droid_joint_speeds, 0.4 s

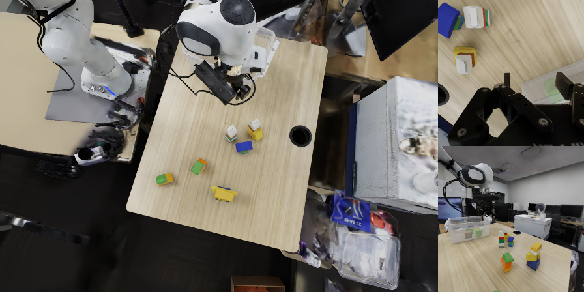R joints 2 0 -13 -125 2 127 -60, 532 -98 180, 2 1 -100, -75 66 -1, 68. Camera 531 -458 876, -3 22 -98, 99 12 0

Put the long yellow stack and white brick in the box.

[-0.14, 0.16, -0.12, 0.15, 0.07, -0.02, 0.09, 0.23]
